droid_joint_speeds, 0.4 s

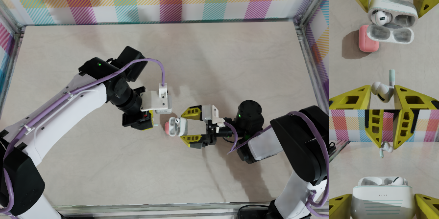R joints 17 109 24 75 -68 -9, 264 -61 109, 8 99 -7, 100 -8 3, 60. L joints -34 104 88 -63 23 52, 278 39 141, -8 -43 -90, -99 -2 10, 22. Camera -6 2 812, 42 -1 -91, -3 -100 -1

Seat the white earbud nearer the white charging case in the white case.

[0.07, 0.12, 0.20, -0.04, 0.06, 0.03, 0.80, -0.05, 0.06, 0.00, 0.07, -0.01, 0.01, 0.83]
